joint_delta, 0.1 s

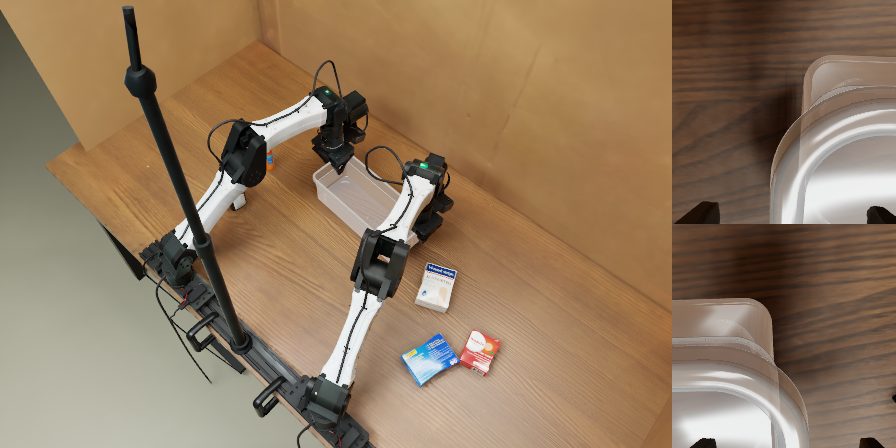R joints 17 144 137 -82 2 22, 477 -119 83, 6 -3 -100, -9 -100 2, 49. L joints -7 145 138 -80 -1 -5, 497 186 82, 5 0 -100, -6 -100 -1, 49. Camera -205 -472 1302, 39 36 -85, 68 -74 0

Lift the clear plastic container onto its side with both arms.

R500499504493494486499 L503492494501499499499
